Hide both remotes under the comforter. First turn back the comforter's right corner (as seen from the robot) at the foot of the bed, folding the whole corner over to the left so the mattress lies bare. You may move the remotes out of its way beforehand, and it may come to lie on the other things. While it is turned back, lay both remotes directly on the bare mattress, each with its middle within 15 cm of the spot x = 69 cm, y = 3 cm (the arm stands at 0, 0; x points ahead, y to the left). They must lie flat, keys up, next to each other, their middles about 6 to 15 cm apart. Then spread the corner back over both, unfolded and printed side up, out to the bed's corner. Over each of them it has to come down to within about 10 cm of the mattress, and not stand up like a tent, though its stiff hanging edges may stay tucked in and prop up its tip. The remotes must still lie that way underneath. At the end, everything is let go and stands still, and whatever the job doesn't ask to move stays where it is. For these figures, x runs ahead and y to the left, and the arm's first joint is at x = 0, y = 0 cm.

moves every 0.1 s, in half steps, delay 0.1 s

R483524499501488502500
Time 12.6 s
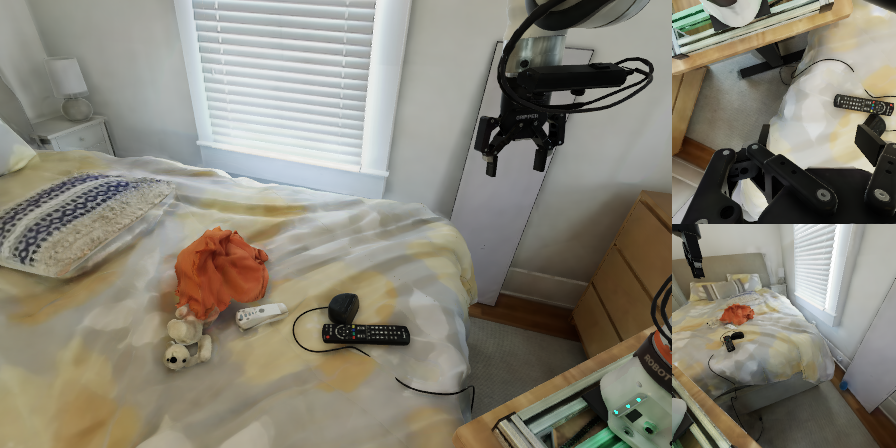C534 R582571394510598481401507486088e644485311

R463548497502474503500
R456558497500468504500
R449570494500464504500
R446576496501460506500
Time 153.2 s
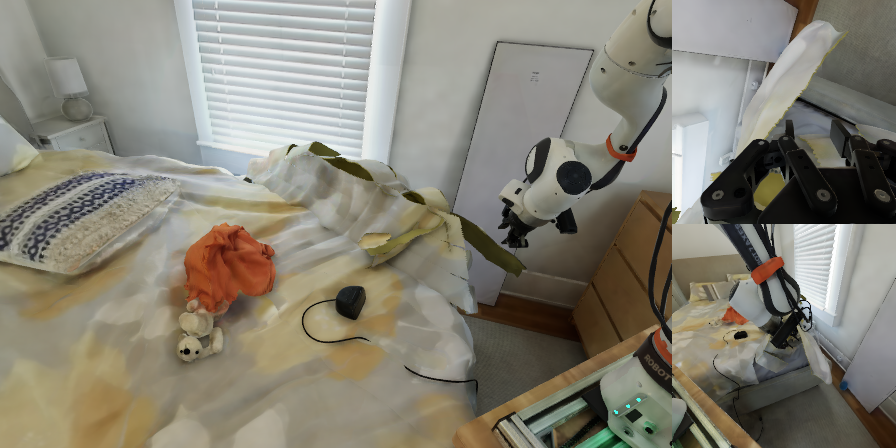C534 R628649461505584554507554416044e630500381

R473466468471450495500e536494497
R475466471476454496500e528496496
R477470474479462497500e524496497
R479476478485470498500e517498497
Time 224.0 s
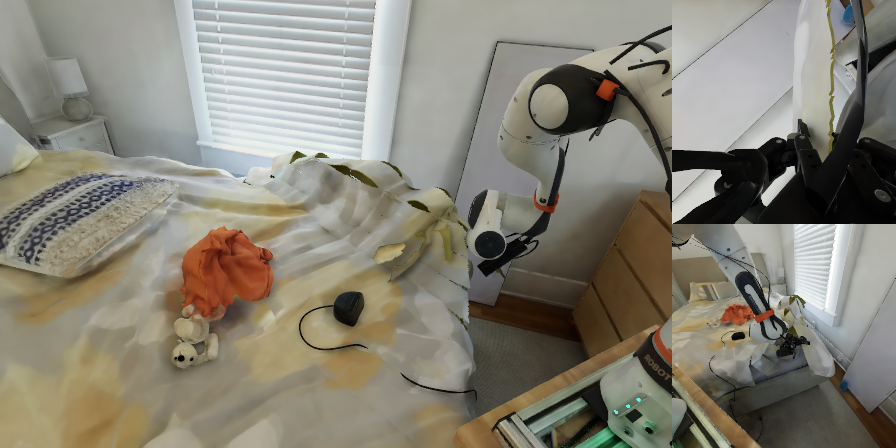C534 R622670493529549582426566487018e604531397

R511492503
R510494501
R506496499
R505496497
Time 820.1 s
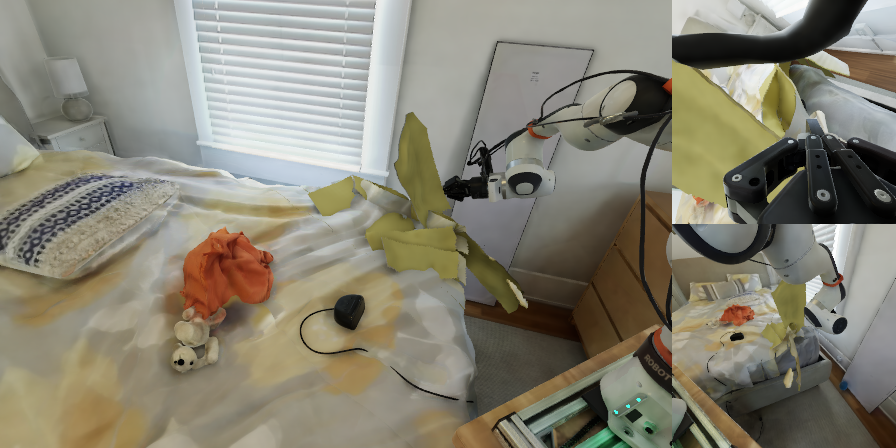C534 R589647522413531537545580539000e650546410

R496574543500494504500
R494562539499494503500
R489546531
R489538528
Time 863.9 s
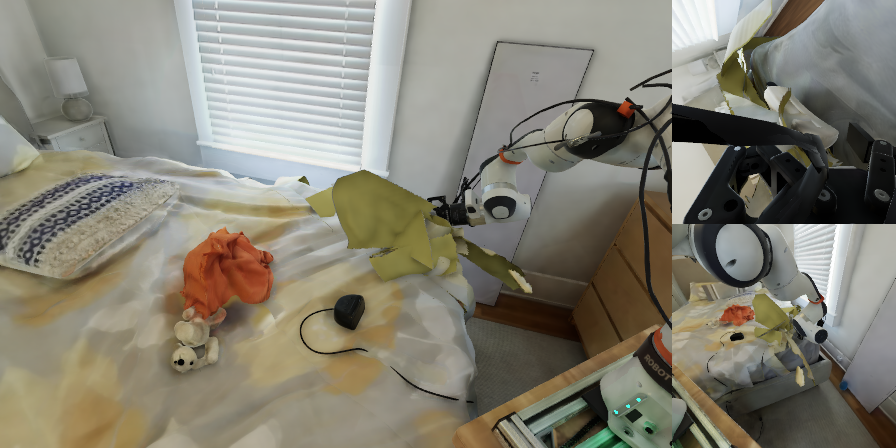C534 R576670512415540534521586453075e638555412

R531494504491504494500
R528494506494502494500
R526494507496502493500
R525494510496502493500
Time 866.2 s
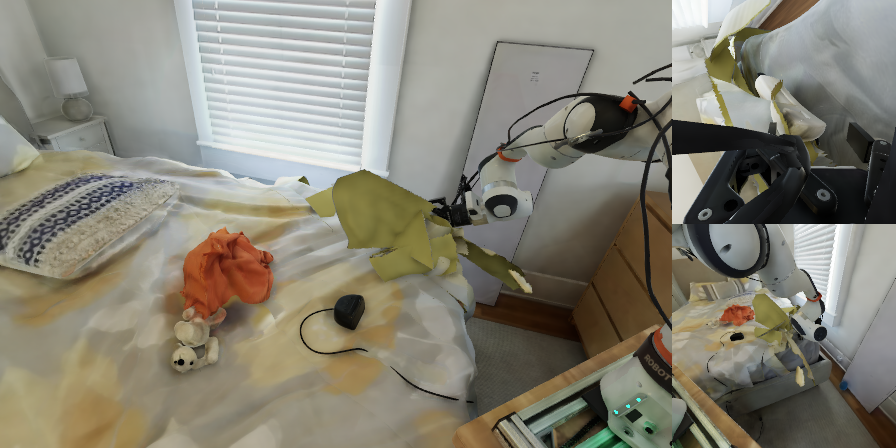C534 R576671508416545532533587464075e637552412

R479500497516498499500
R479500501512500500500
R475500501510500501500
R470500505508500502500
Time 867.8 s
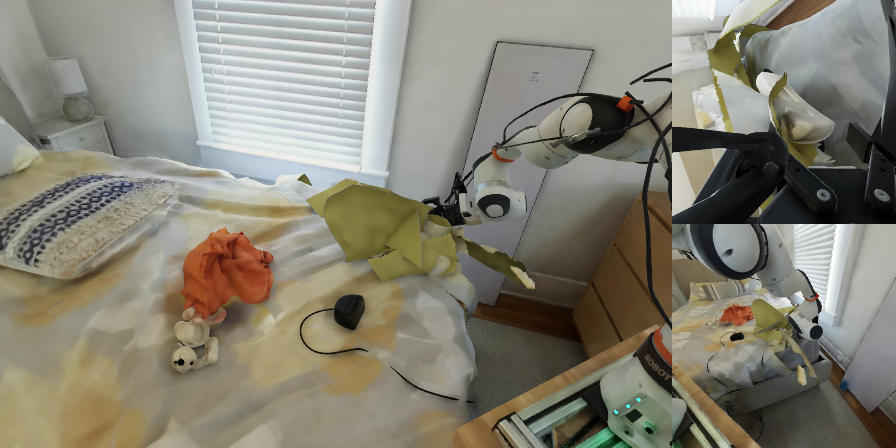C534 R572671510417544534536589473075e635552412

R462484514512502523500
R465486512511502521500
R468488513511502517500
R470490512510502515500
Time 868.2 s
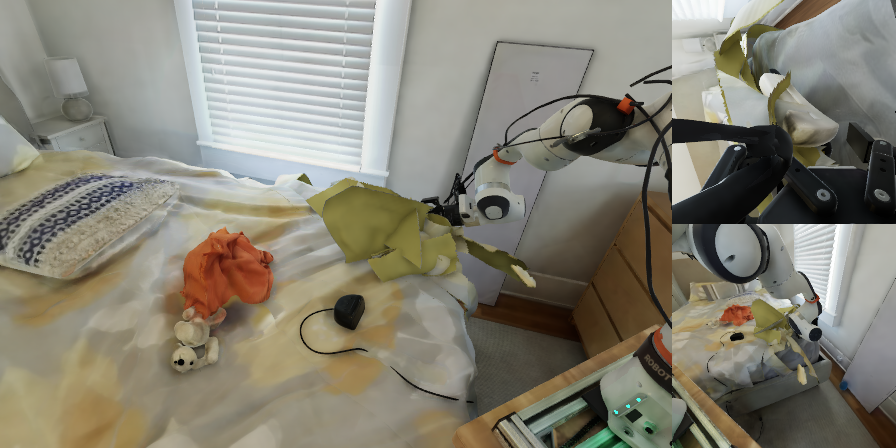C534 R570670510415540535532591473075e636554412

R471490511508500514500
R471492511508500514500
R471492511507500512500
R476494510508500509500
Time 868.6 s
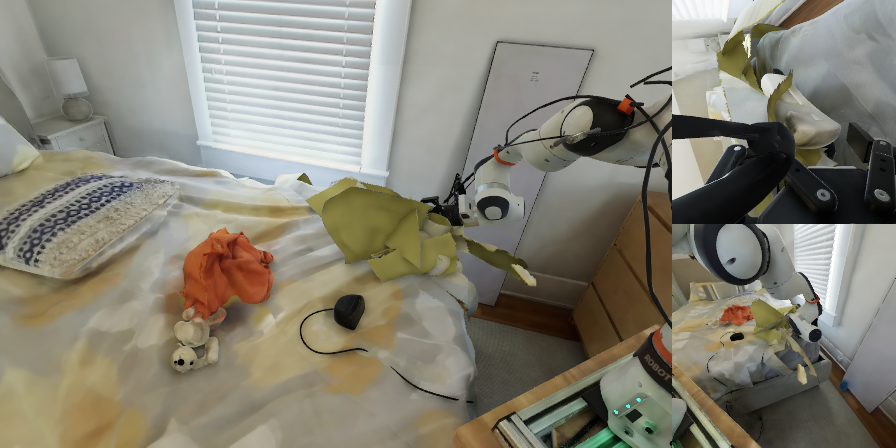C534 R569669511414537536529592474075e636554412

R483498506506500506500
R489498502
R494500499
hold
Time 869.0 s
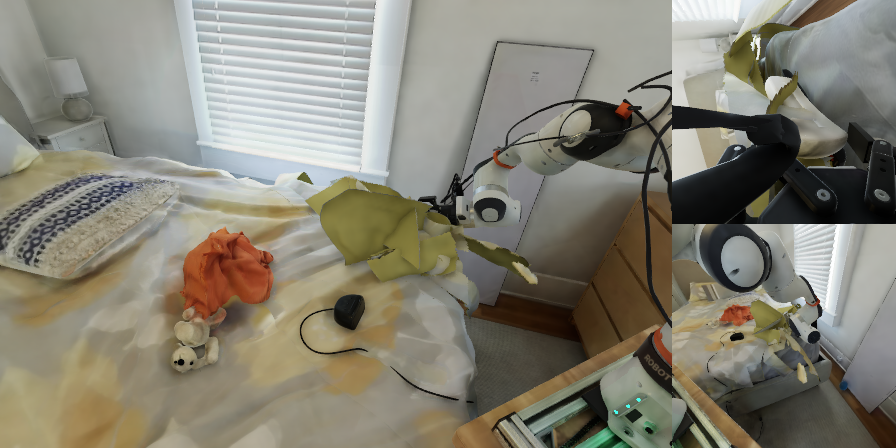C534 R567668512413533537526594477075e636557412

R500502496
R500502496
R500502496
R500502496
R500502496
R500502496
R500502496
R501502497
R496500500501500502500
R493498504504500502500
R491496508505500504500
R487494510507502507500
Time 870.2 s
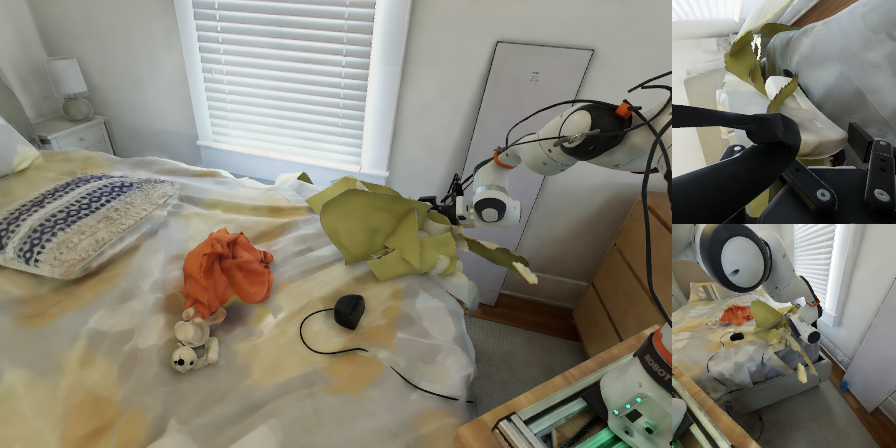C534 R567668512413532537526594478075e636557412

R485492514508502509500
R483492518509502511500
R483492518508502509500
R485494517504500507500
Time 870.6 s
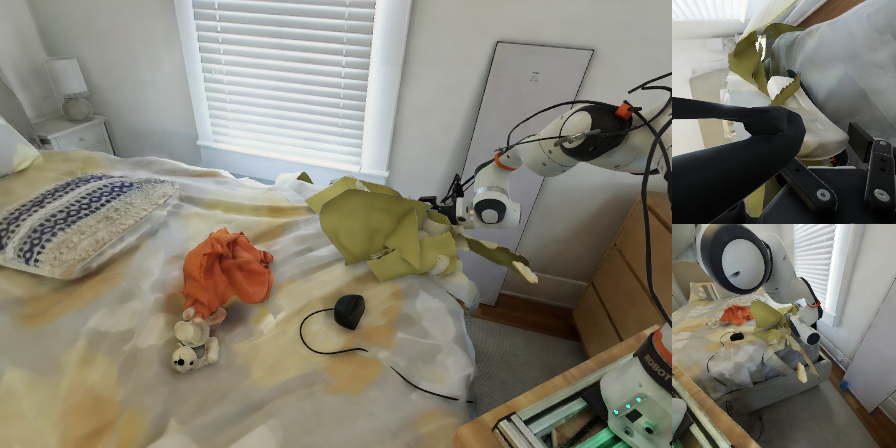C534 R566668512413529539524595481075e637558412

R486496516503500505500
R486496516
R486496516
R486496516
R486496516
R486496516
R486496516
R486496516
R486496516
R486496516
R486496516
R489496516
R491496515
R494496513503498505500
R497496514503496505500
R499496513503496505500
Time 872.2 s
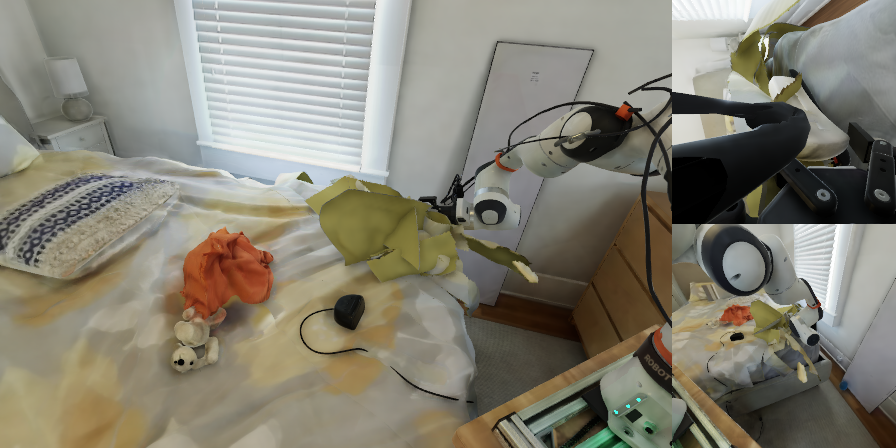C534 R566668512412528539522596482075e637558412

R502496511503496505500
R503496512503494505500
R503496512503494505500
R501496513504494507500
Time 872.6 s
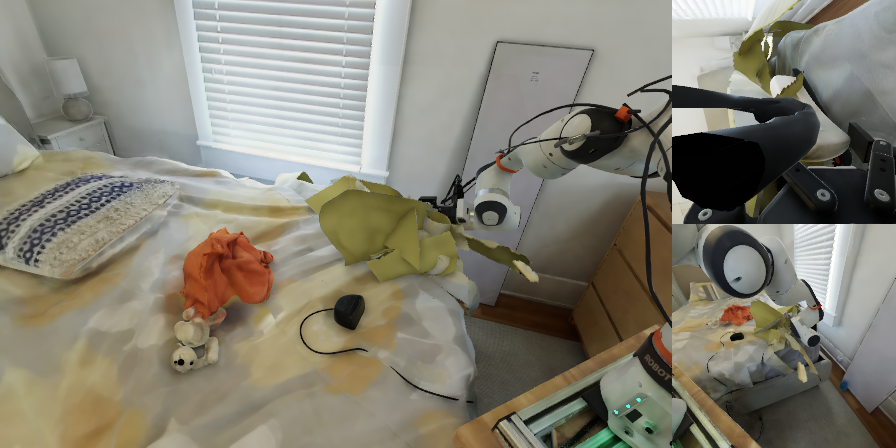C534 R566667512411526538520596483075e638559412

R500496514503496505500
R498498515503496505495
R498498515503498505495
R493496516503498505494
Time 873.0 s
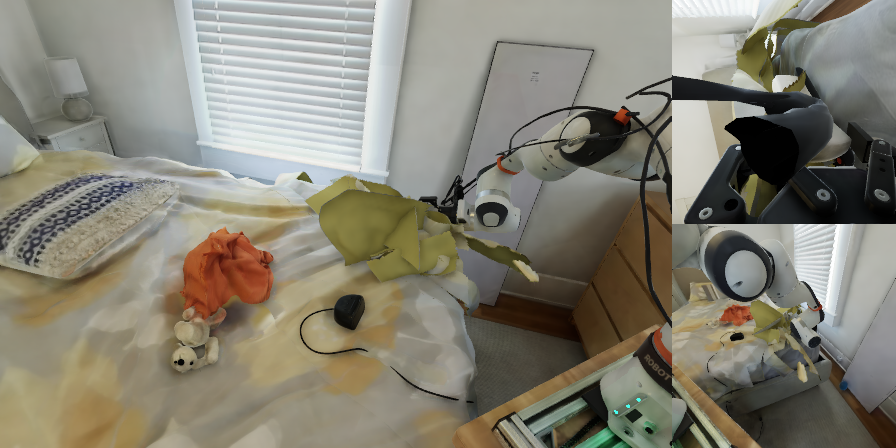C534 R566667512410523538518597484072e638561412

R490492518504498507500
R491494520503498505500
R491492520505498504500
R491492520
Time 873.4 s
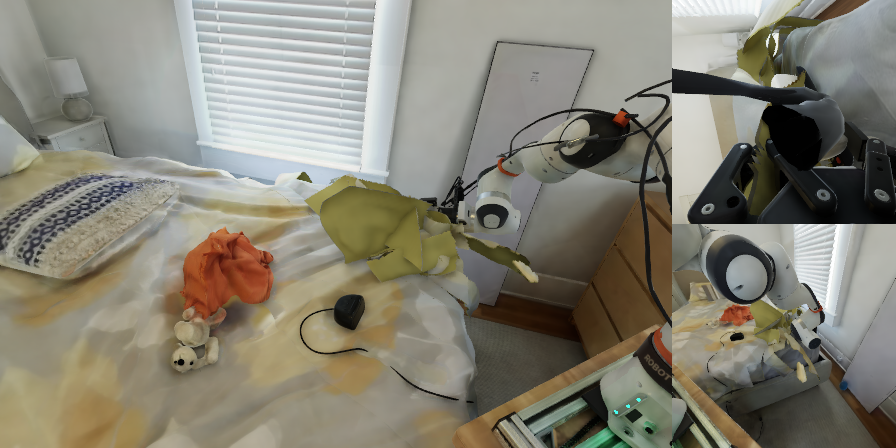C534 R566667512410521537516597484068e639562412

R491494520
R493494519
R493494519
R493494519
R493494519
R493494519
R493494519
R493494519
R493494519
R493494519
R493494519497500502504
R493496519495500503500
R493498519490502504509
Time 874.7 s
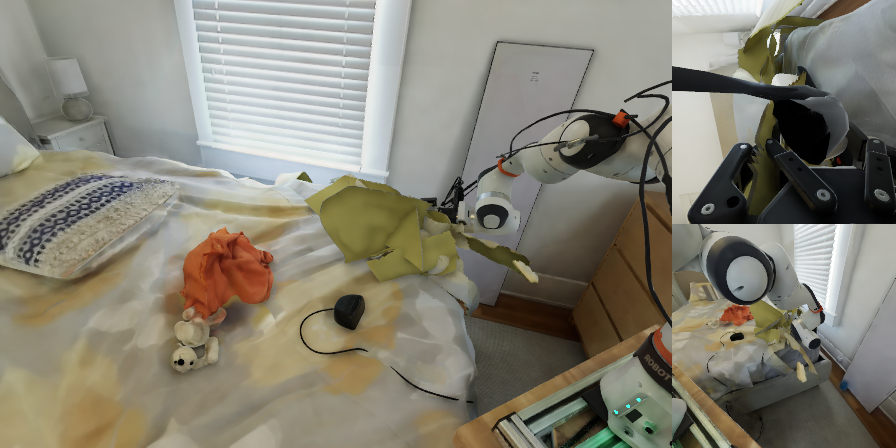C534 R565667512409520537516598485070e639562412

R494502518485502502505
R491504520485502502500
R491508520484504501500
R489506524487504501500
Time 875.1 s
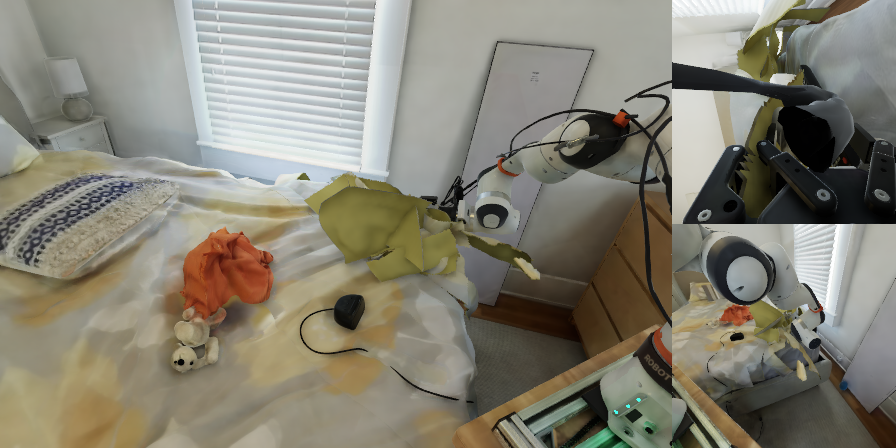C534 R565666512409519537514598483077e639562412

R485506526487504501500
R481506526488504500500
R478506528488504500500
R476506529488504500500
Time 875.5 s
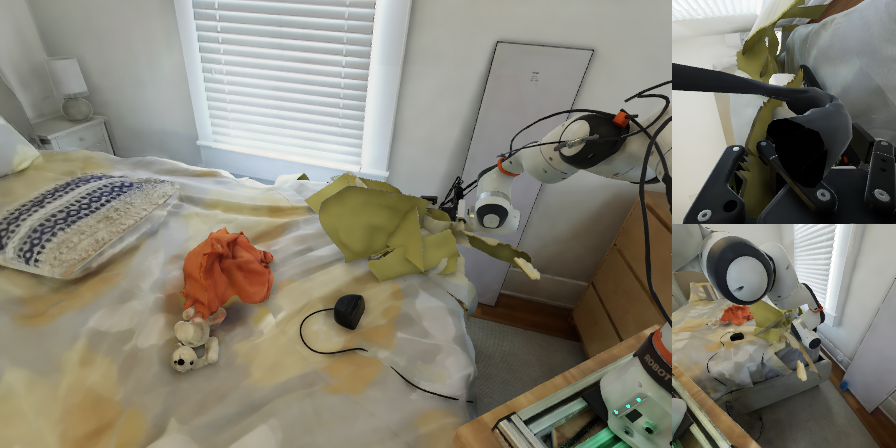C534 R565666512409519537513597481077e639562412

R474506533488504500500
R474506533490502499500
R475506532490502499500
R475506532492502498500
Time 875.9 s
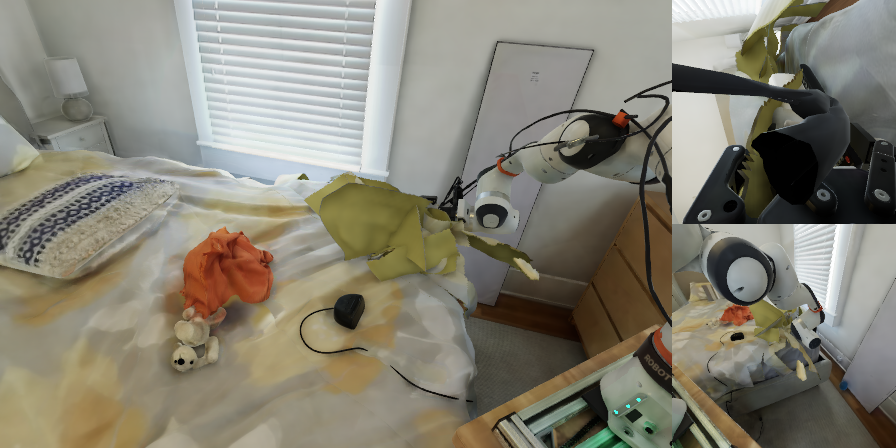C534 R564666512409519536512597479077e638562412

R475506532492504498500
R477506531493504497500
R477506531493504497500
R477506531493504497500
R477506531493504497500
R477506531493504497500
R477506531493504497500
R477506531493504497500
R477506531493504497500
R477506531493504497500
R483504525496502498500
R489502521501502497500
R493502519
R497500514504502495500
R502500511507500496500
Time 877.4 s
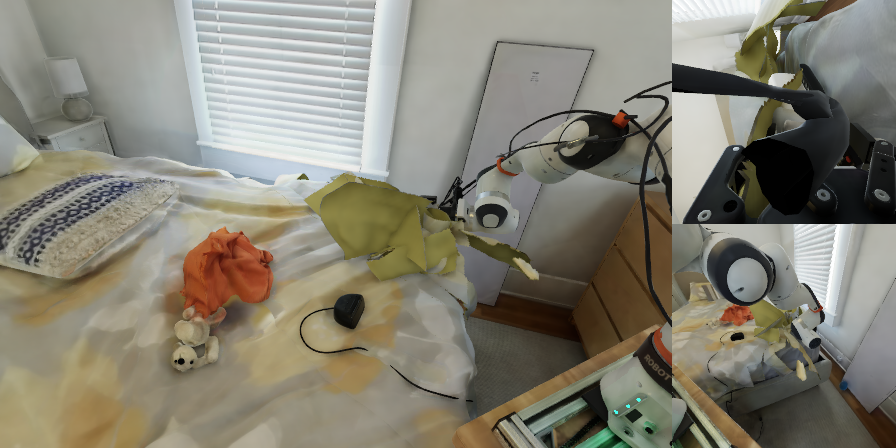C534 R564666512409519536512597479077e638562412

R506498506507500496500
R509498504507500496500
R509496504505502497495
R509496504503502498495
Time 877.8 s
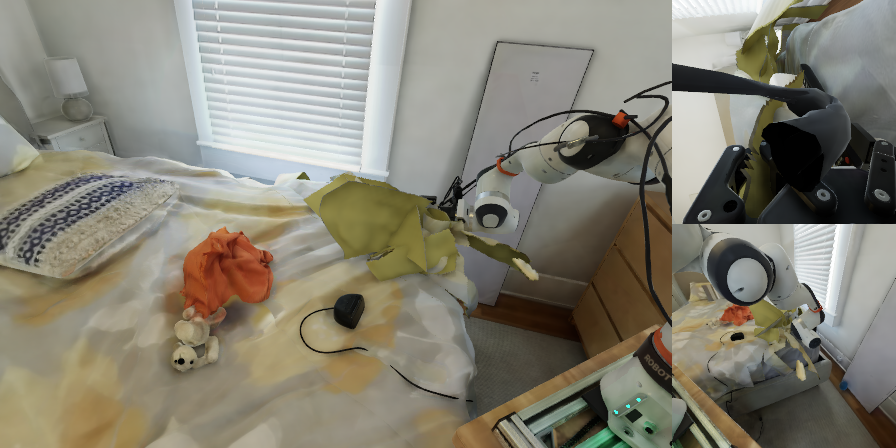C534 R564666512409519536513597482076e638562412

R509496504502502499491
R508494505502502499495
R508494505499502498492
R506492506499502498495
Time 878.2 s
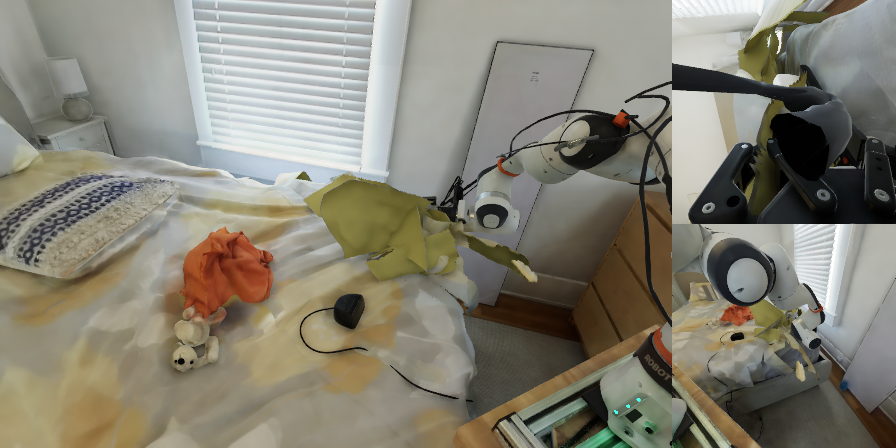C534 R565666512409519537514598483066e639563412

R506492506500502500472
R506492506500500500474
R506492506500500500474
R506492506500500500474
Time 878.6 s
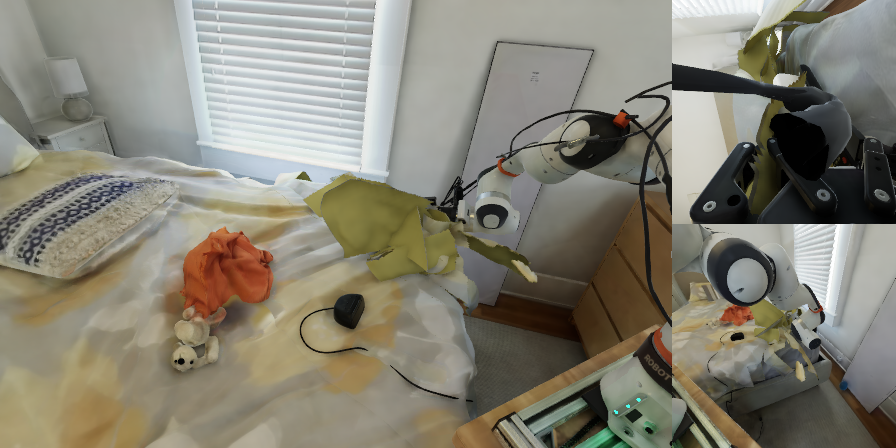C534 R565666512409519537514598482064e639563412

R506492506
R506492506
R506492506
R505492504
R505494504
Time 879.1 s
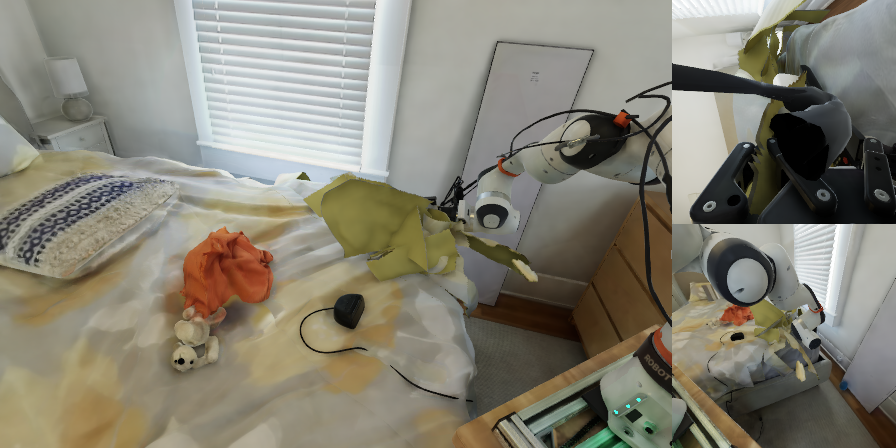C534 R565666512409519537513598483064e639562412

R505494504
R505496504
R504496502
R504498502
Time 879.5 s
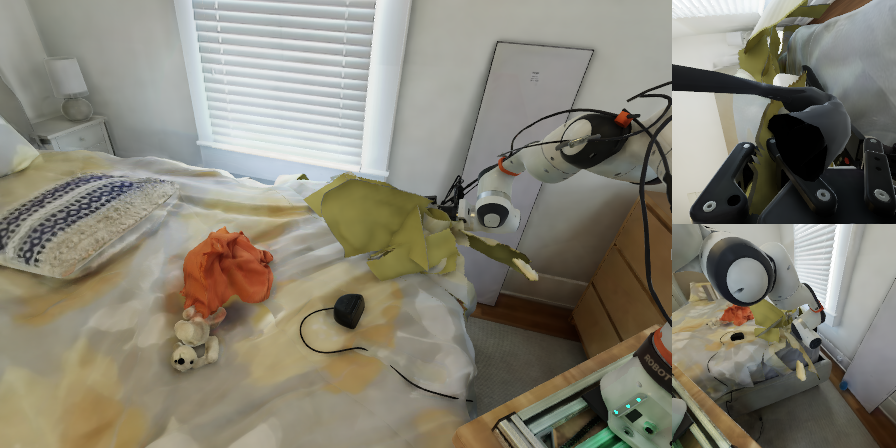C534 R565665513409519537514598483064e639562412

hold
hold
hold
hold
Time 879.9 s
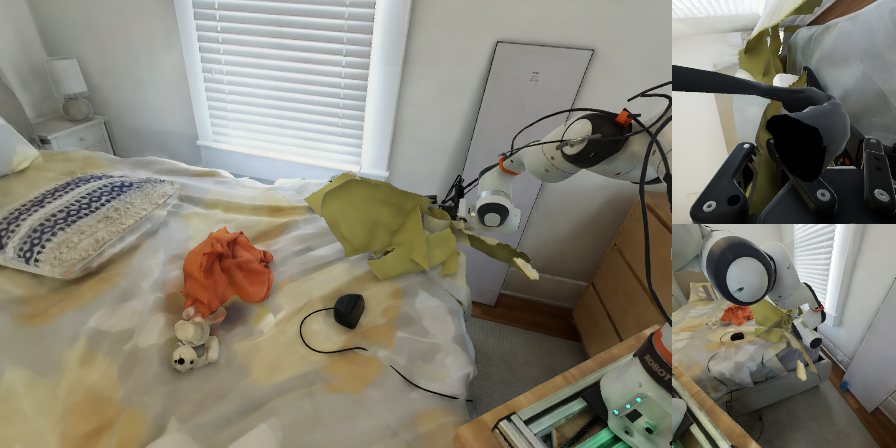C534 R565665513409519537514598483064e640562412

hold
hold
hold
hold
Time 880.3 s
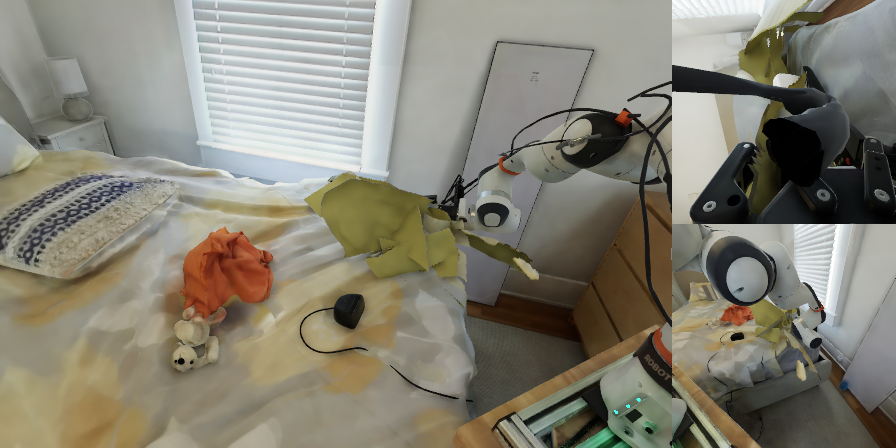C534 R565665513409519537513598483064e640562412

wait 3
R499502503
R497502507
R496502509
R494502513
R493502516
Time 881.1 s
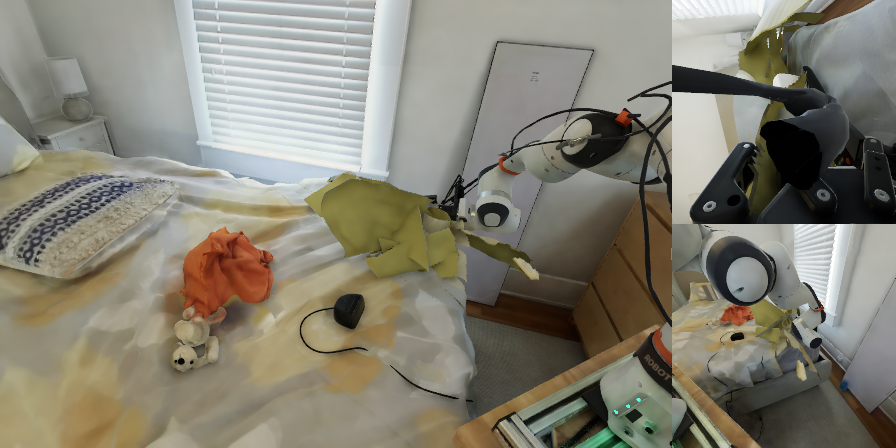C534 R565665513409519537513597482064e640562412

R491502520
R489502521
R488504522
R487506520
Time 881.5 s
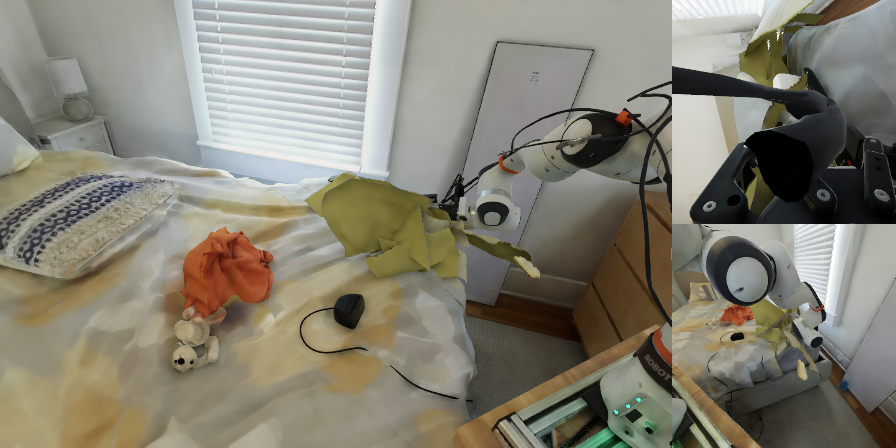C534 R566664514409519536514597482064e639562412

R487508517
R486508516
R486510516
R486510516
R485510514
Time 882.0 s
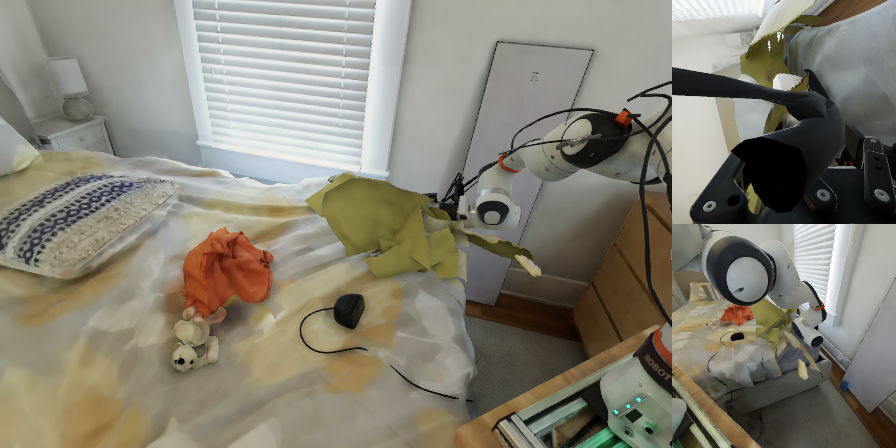C534 R566664515409520536514597482064e639562412

R485508514
R484506512
R484504512
R484504512
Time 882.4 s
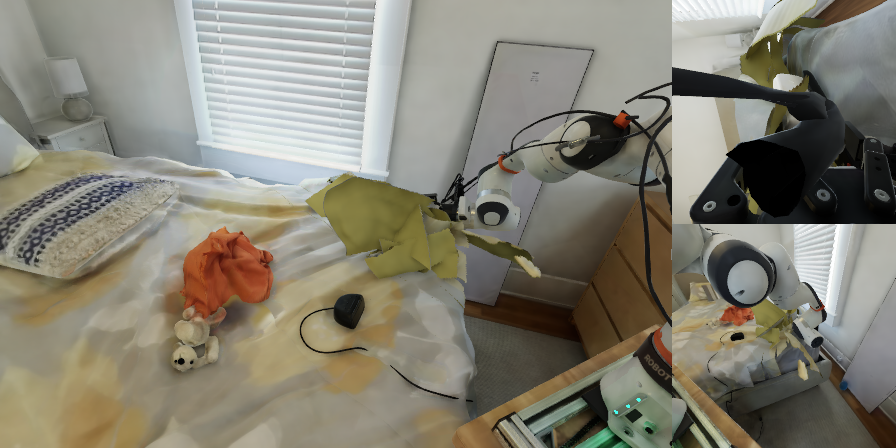C534 R566664515409520537514597481064e639563412

R484502512
R486502511
R486502511
R486502511
R486502511
R486502511
R486502511
R482502513
R479504515
R477504519
R473504521
R472502522
R468502525
R465500527
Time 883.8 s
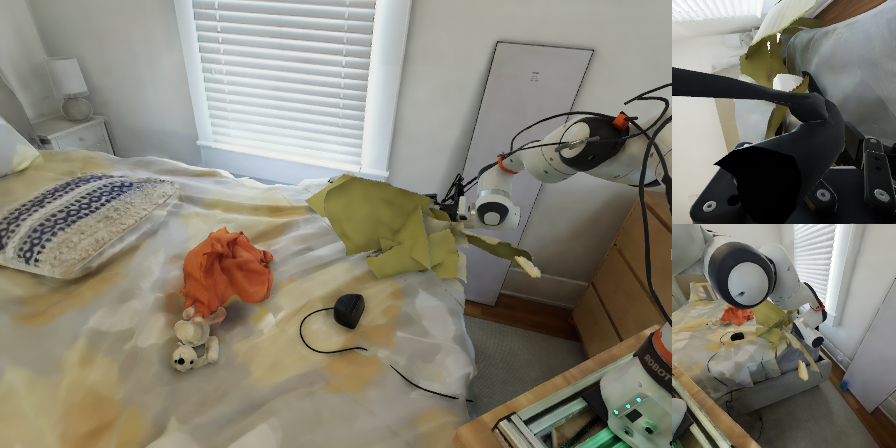C534 R566665515409520536514597481064e639564412

R461500529
R458498531
R455498530
R454496531
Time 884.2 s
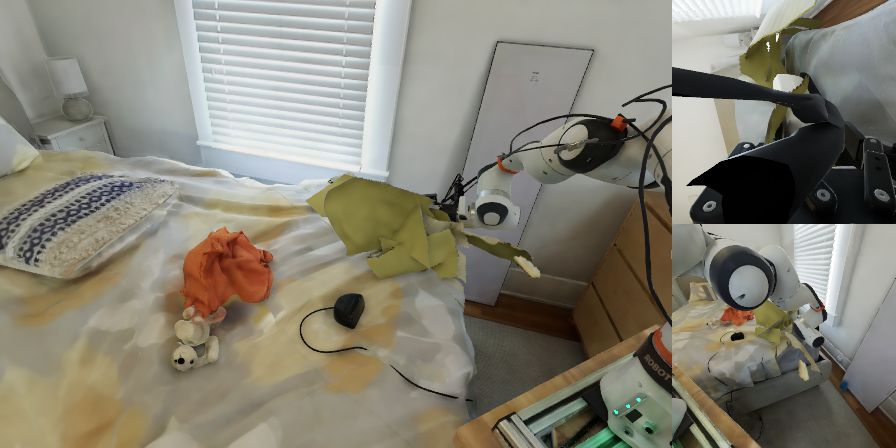C534 R566665516409520536514597481064e639565412

R452496532
R452496532
R449496532
R449498532
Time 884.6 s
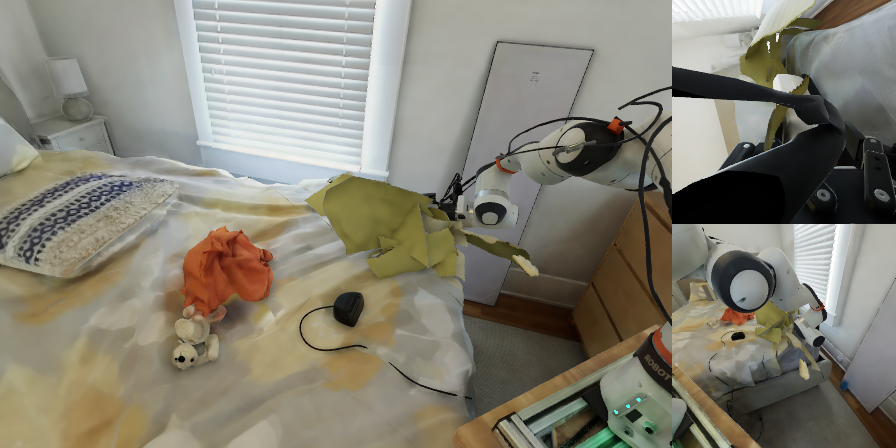C534 R565665518409520536514597481064e638566412

R448498530
R450496529
R449496527
R448494526
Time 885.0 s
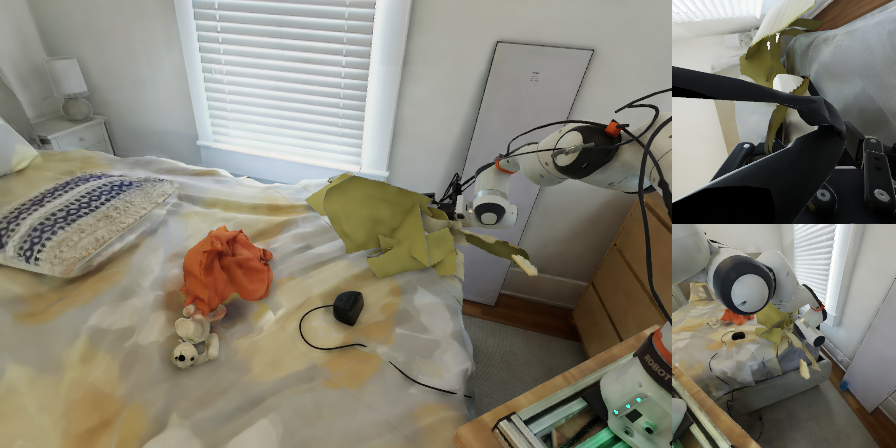C534 R565666518409520536514597481064e638568412

R449494525
R448492523
R448492523
R448492523
R448492523
R448492523
R448492523
R450492522
R450492522
R450492522
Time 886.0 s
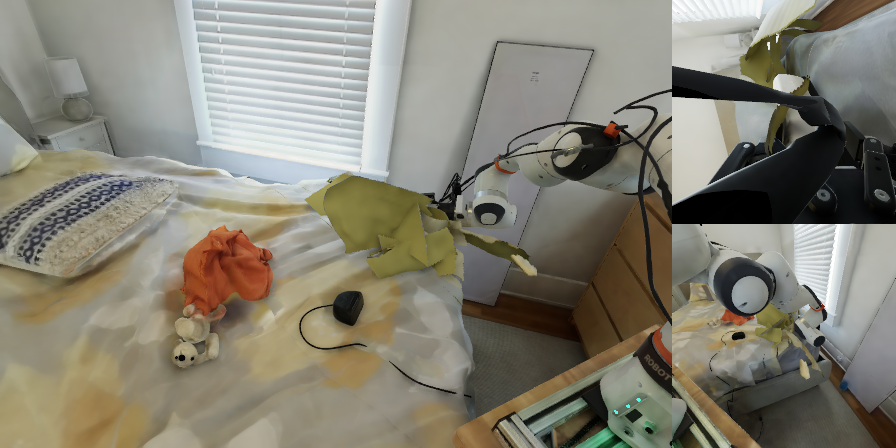C534 R565666519409520536514597481064e638568412

R500500500500500500490
hold
hold
hold
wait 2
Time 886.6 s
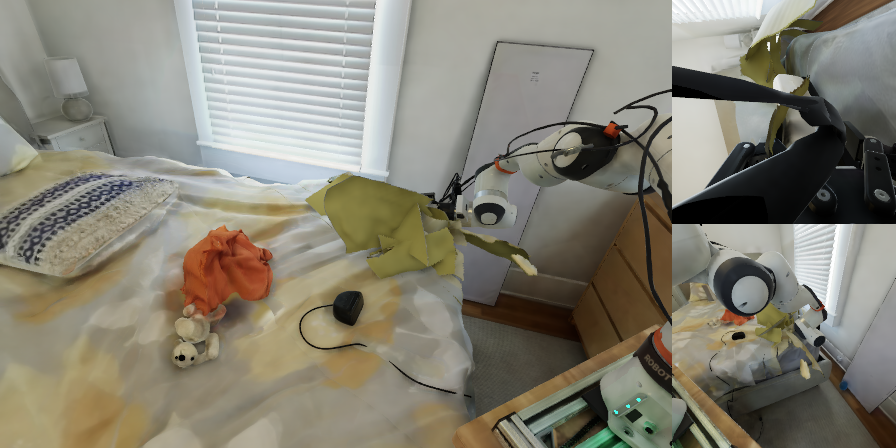C534 R565666519409520536514597481064e638568412

hold
R501500502497502502490
R504498502490502504490
R505496504485504507490
R509496506482504509490
R510494508482506509490
R514494510482506509490
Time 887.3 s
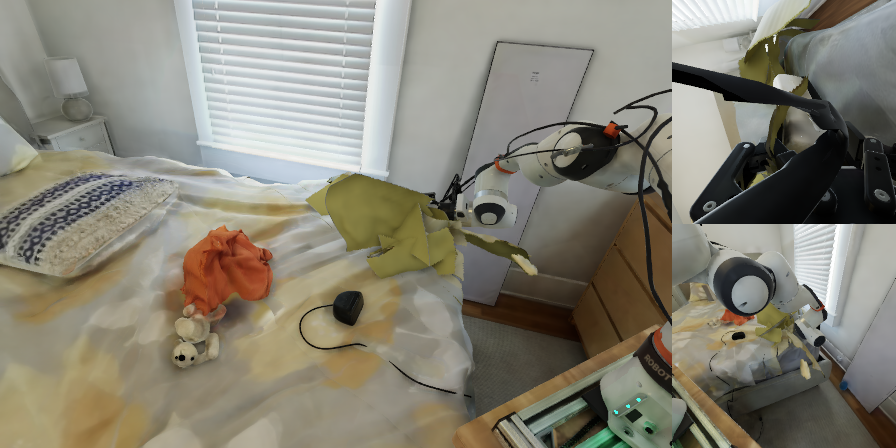C534 R566666519409520536511596474064e638568412

R516492511482506509490
R517492513482506509490
R519492512480506510490
R519492512480506510490
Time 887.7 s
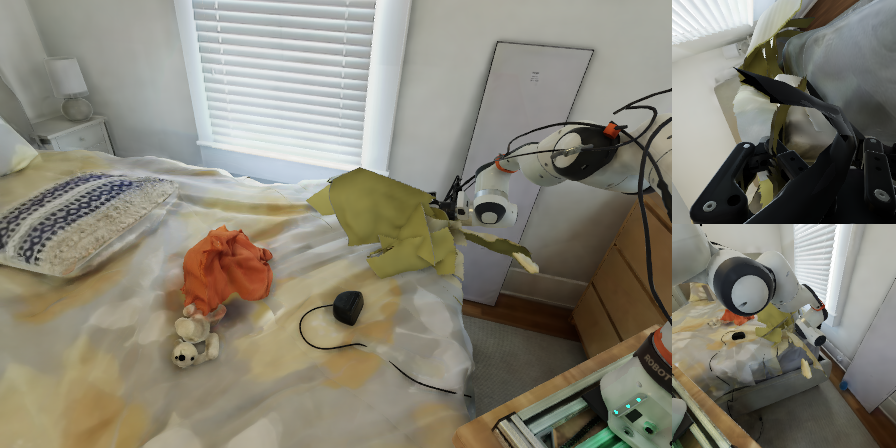C534 R566666520409520536507593465064e638568412

R515492512486504508490
R510494513493504507490
R506494510
R503494512
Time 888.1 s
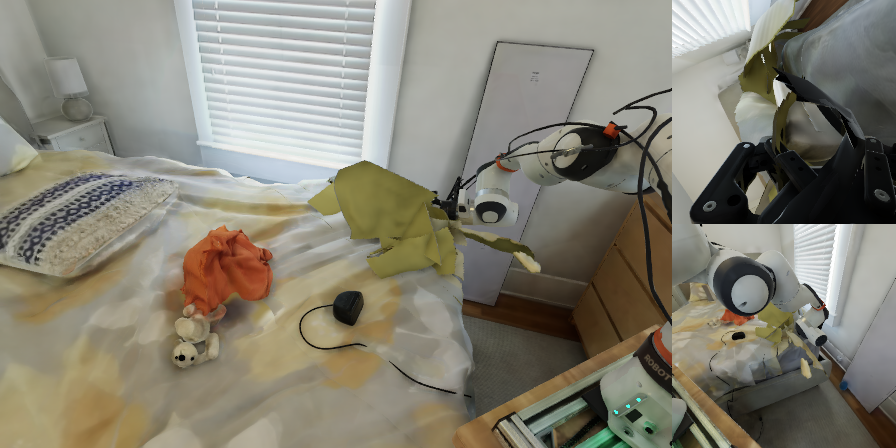C534 R567665521409521536504591459064e638568412

R501496513
R500496514
R498496515
R497498518
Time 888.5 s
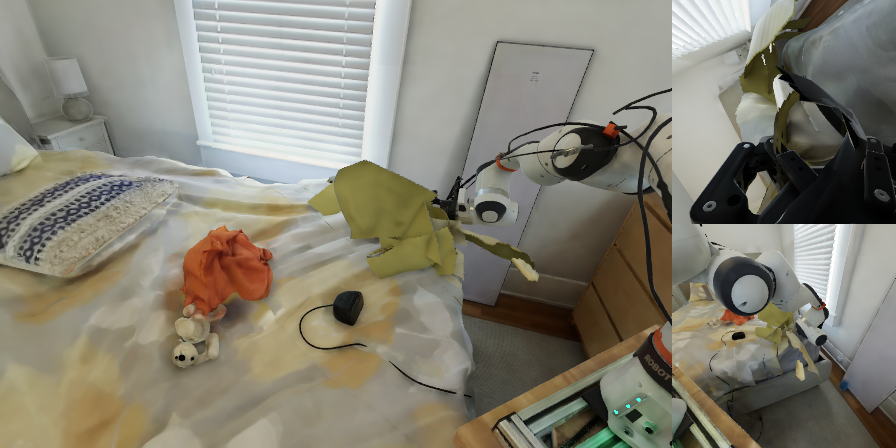C534 R567665521409521537504591458064e637568412

R497500518
R496502519
R498502515
R500504514
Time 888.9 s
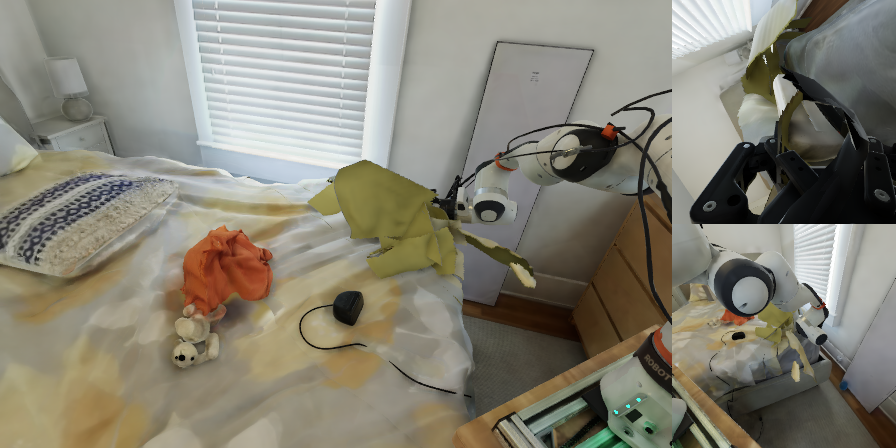C534 R566664522409520537503591458064e637569412

R500504512
R502504511
R502504511
R504504510
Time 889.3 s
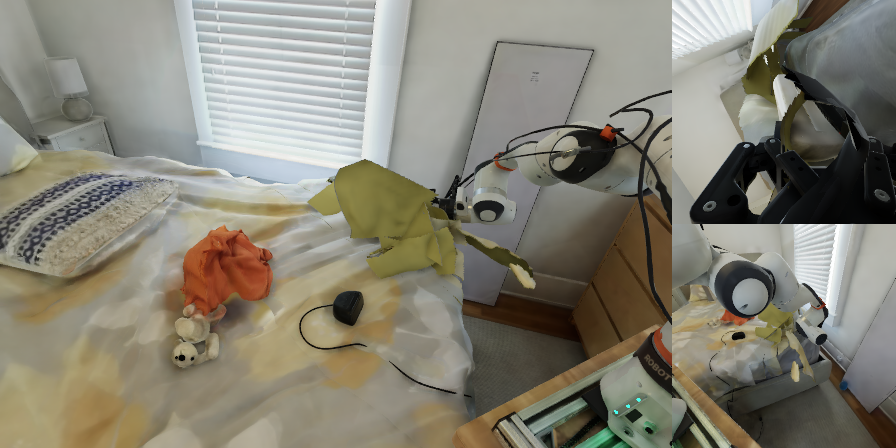C534 R566664522409520537503591458064e637570412

R504504510
R504504507
R502502503
hold
